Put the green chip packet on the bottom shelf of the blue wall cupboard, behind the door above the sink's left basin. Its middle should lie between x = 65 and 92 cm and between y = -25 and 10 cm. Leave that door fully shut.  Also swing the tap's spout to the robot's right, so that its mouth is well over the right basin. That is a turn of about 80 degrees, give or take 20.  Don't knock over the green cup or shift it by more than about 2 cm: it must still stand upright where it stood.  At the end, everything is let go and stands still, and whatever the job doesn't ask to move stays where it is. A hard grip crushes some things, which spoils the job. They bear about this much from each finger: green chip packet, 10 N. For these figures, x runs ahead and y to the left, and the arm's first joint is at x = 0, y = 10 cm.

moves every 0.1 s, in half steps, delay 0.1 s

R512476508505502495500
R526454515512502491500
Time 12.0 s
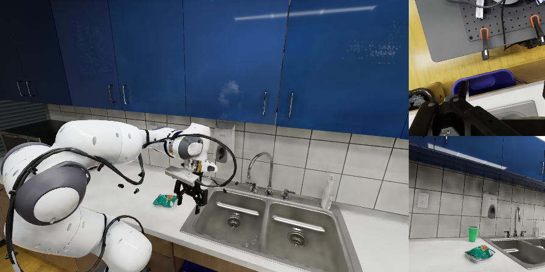C519 R483640419485597481418499557087e416556341

R547416528521504483500
R563386535530506477500
R572368539533508474500
R578364538535508472500
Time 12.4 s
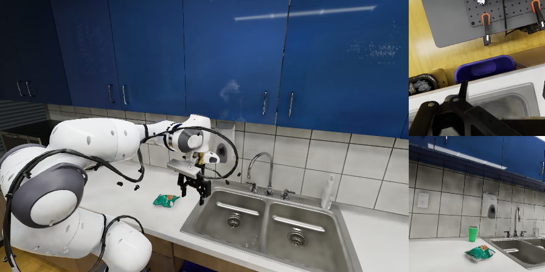C519 R488630423492599490419499558087e415557340

R580364537535508472500
R581368539535508472500
R583370539533508472500
R585372540533510472500
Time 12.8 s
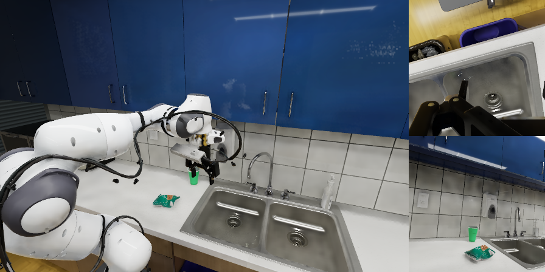C519 R499610430506599508421500561087e414558338

R585372542533510472500
R588372544533510472500
R588374546531510473500
R591376549531510473500
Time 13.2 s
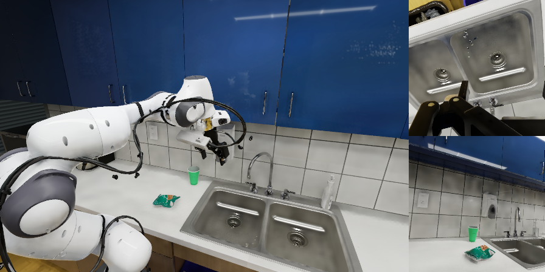C519 R512590438523593527423500564087e414558338

R594378553531510473500
R594378554531510473500
R594380554529510473500
R595380556531510474500
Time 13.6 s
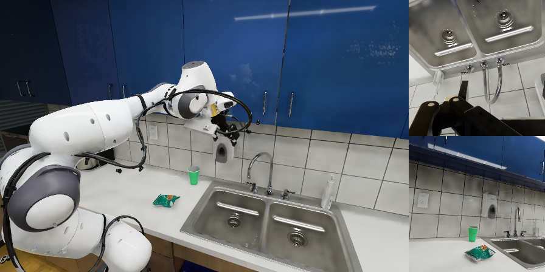C519 R525572445538583541425501567087e416556341

R595380558531510474500
R596380562531510474500
R595380565531508474500
R595380567531508474500
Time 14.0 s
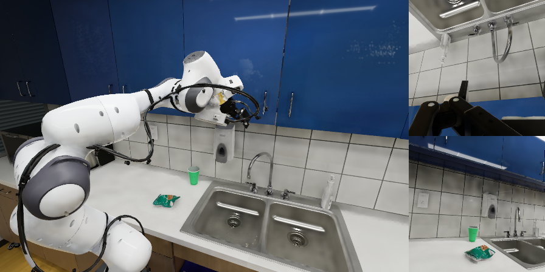C519 R536557452550571549428502570087e420554345

R588390564530506477500
R583398559528506477500
R571414552523504483500
R561426544519504485500
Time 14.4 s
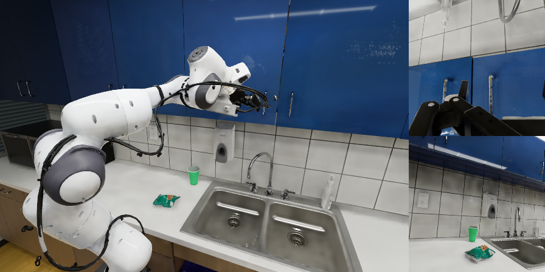C519 R548542460560556557430501572087e425551351

R546442533516504488500
R536452525512502491500
R524466517509502496500
R517474511506500499500
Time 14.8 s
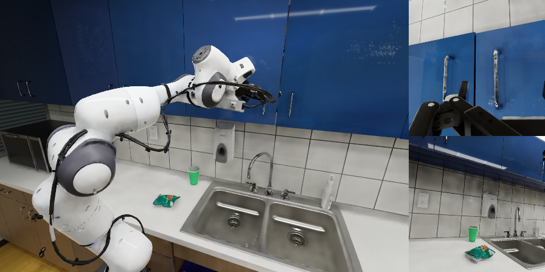C519 R554536464564549559432501573087e428550356

R512480508
R508484506
R507486505
R505486505
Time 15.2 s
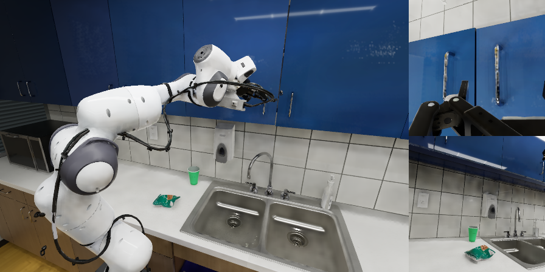C519 R555535465564548560432500573087e429550357

R507488505
R505492503
R503496503
hold
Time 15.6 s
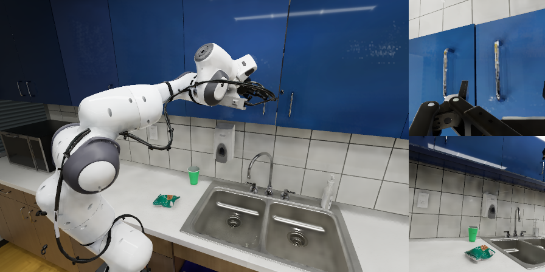C519 R556533465564547560432499573087e430550357

hold
hold
hold
hold
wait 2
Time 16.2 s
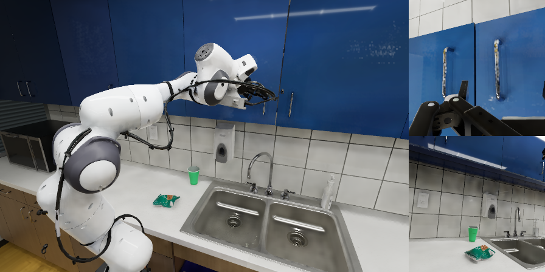C519 R556533466564547560432499573087e430550358

hold
hold
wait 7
R512516509500500500460
R526530523500502498460
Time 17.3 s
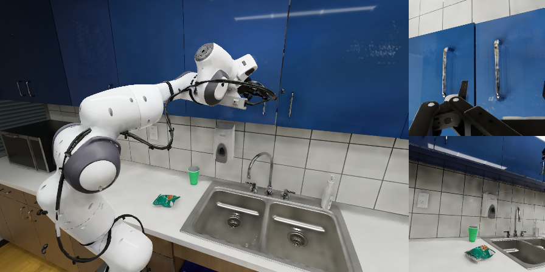C519 R556533466564547561432499573085e430550358

R542544540502502498460
R553552552502502498460
R555550553502500498467
R552542550500500498477
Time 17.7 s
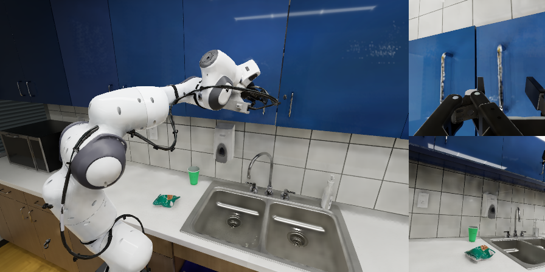C519 R561538470564547560432499573048e433549361

R542528540500500498487
R532514532
R522502524
R516496517
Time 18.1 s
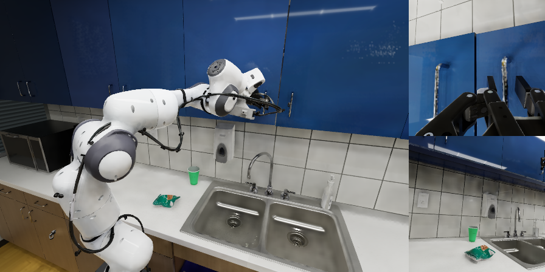C519 R566544475564548560432499573030e436549367

R511494512502500498470
R510494510502500498470
R508494508502500498473
R508496508502502498483
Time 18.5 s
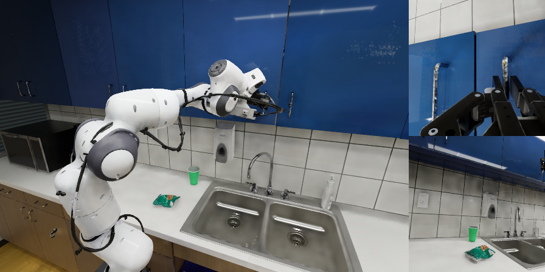C519 R567544476564547560432499573012e437549367

R510496506500502498492
R510496506500502498492
R510496506500502498492
R510496506
R510496506
R510496506
R510496506
R496498484500504498492
R489498468500506498492
R475498442500510498492
R461498417500514498492
R458498415502512500492
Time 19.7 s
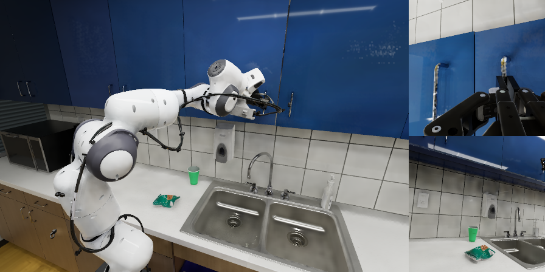C519 R565544473565547559433500574008e435549365

R447498403502512500492
R440498397502514500492
R434498390500516498492
R445498410500514498492
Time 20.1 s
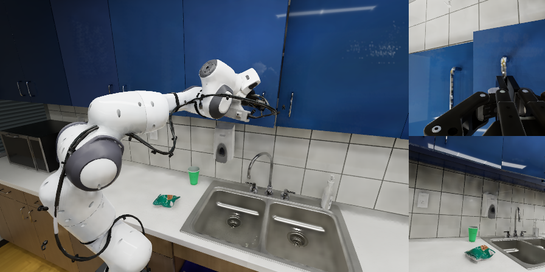C519 R561544465567547557436499576008e430550359

R438498409500514500492
R435498410500516500492
R427498404500518498492
R439498420500514498492
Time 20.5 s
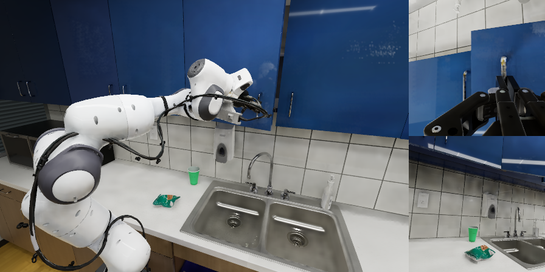C519 R554544455570547554439499579008e421552351

R430498419500514498492
R424498419500516498492
R417498414500518498492
R430498428500516498492
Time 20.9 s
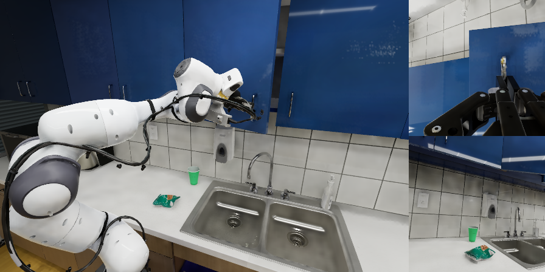C519 R546544446572548551443499582008e413555345

R424498429502516498492
R419498430501516496492
R411498426499518496492
R424498437499516496492
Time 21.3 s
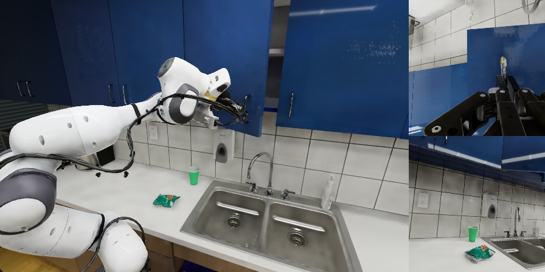C519 R537544438574548548446499584008e404560340

R418498439499516496492
R414498439501516496492
R406498437501518496492
R423498450501516496492
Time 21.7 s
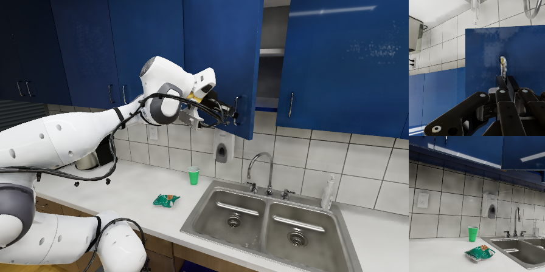C519 R527544431575548544450498587008e395566337

R417498451499518494492
R411498452499518494492
R403498450499520494492
R421498460501516494492
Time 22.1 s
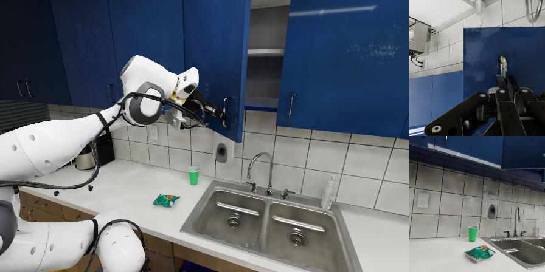C519 R516544426577549540454499589008e387573334

R416498464501516494492
R412498465501518494492
R402498465501520496492
R422498471501516494492
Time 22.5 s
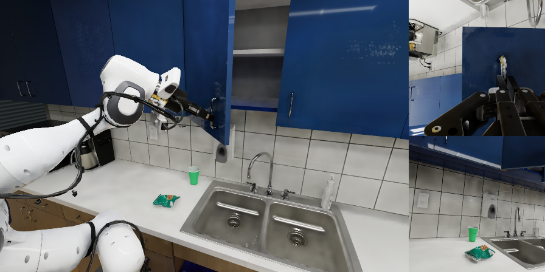C519 R503544421579549536459499591008e380582332

R416498474503516493492
R413498477503516493492
R402498477503518495492
R422498481503516495492
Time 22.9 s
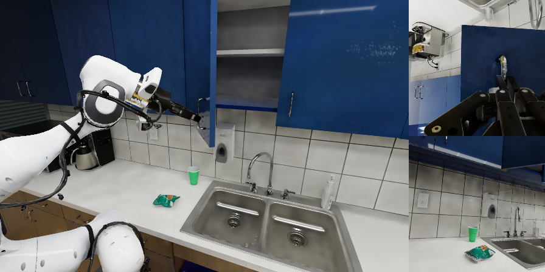C519 R493544419581548533463500593008e375588331

R416498484503516495492
R413498487502518498492
R405498489502520498492
R424498491502518498492
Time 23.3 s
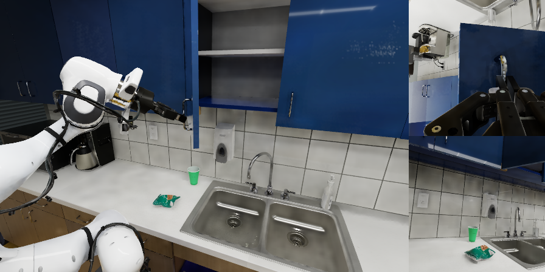C519 R480544417583548529467500595008e370595330

R421498495502518498492
R418498498502518498492
R408498500502520498492
R426498500502518498492
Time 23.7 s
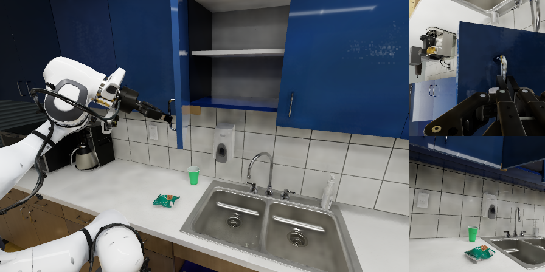C519 R470544417584547525471500596008e367599331

R423498503503518497492e482518519
R420498508504518499492e484512518
R410498510502520500492
R428498508502516500492
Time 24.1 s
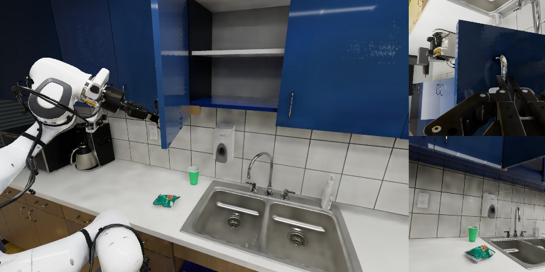C519 R458544419586547521476501597008e365602333

R425498513502516500492
R427498514504518499492
R445498510504518499492e490494521
R457498508502518500492e494490518
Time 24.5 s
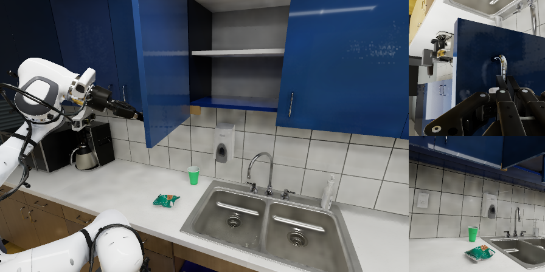C519 R447544421586547518479500598008e364603334

R468498505502516500492
R482498500502514500526
R491498498500512500526
R497498495500512500525
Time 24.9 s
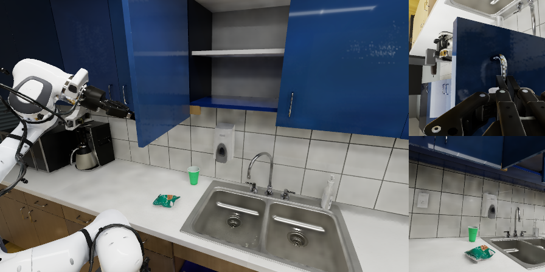C519 R442543423587546517481500598018e364602335

R501502494500512502516
R505506495500512502506
R505506495500512502500
R505504497500512500500
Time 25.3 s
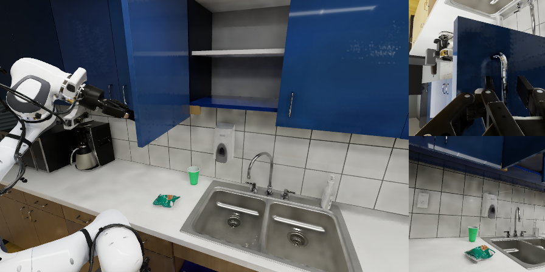C519 R441544423587547516482499598034e364602336

R505500497500510500500
R503498497500508498500
R503496497
R502498498
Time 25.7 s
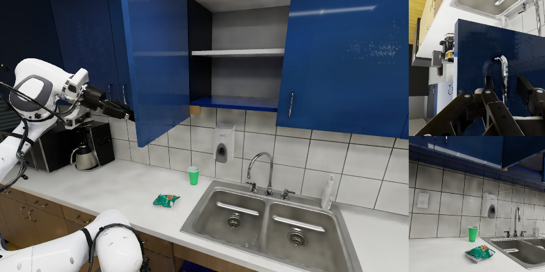C519 R442544423587547513486500599034e364601337

hold
R487494495
R474488494
R476488495
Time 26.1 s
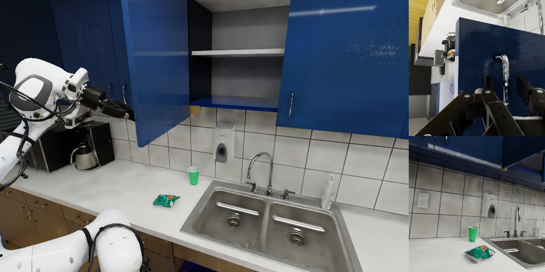C519 R441543422588546511487500599034e363601337

R475486498e508490492
R477488499e510486491
R478490501
R480490502
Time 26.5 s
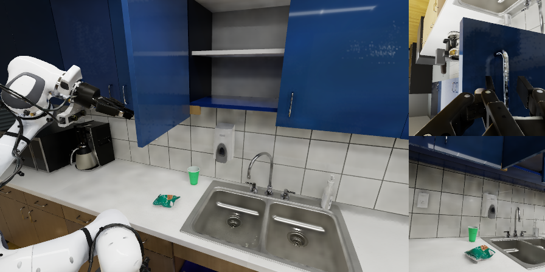C519 R437541421588546511488500599034e363601338

R480492502
R482492502
R482492502
R484494504
